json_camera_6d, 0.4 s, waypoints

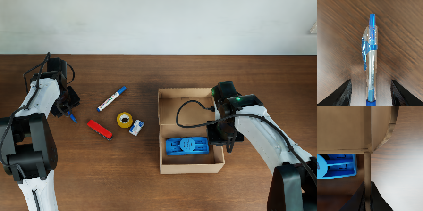R 193 112 840, 0 42 91, 100 -1 0, 5. L -340 11 967, -18 32 93, 76 -55 34, 44. Camera 868, 2 -49 -87
{"right": {"position": [0.193, 0.112, 0.840], "rotation": [-0.012, -0.907, 0.421, 1.000, -0.012, 0.002], "gripper": 0.005}, "left": {"position": [-0.340, 0.011, 0.967], "rotation": [-0.624, -0.767, 0.148, 0.761, -0.555, 0.336], "gripper": 0.044}}

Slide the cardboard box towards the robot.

{"right": {"position": [0.189, 0.109, 0.839], "rotation": [-0.017, -0.909, 0.417, 1.000, -0.010, 0.019], "gripper": 0.000}, "left": {"position": [-0.340, 0.011, 0.967], "rotation": [-0.624, -0.768, 0.147, 0.761, -0.554, 0.337], "gripper": 0.043}}
